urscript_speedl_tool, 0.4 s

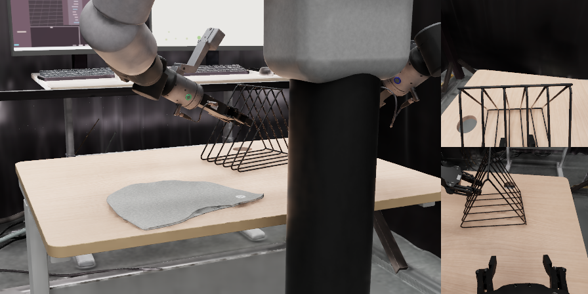R 259 186 1213, -43 56 71, 86 1 51, 70. L 47 221 1349, 73 46 50, 57 -1 -82, 35. Camera 320, 0 20 98, 100 0 0

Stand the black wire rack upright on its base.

speedl(in_tool([0.000, 0.000, 0.000, 0.00, 0.00, 0.00]), a=5) # right
rq_move(0) # right
speedl(in_tool([0.115, 0.002, 0.035, 0.01, -0.74, 0.02]), a=5) # left
rq_move(255) # left
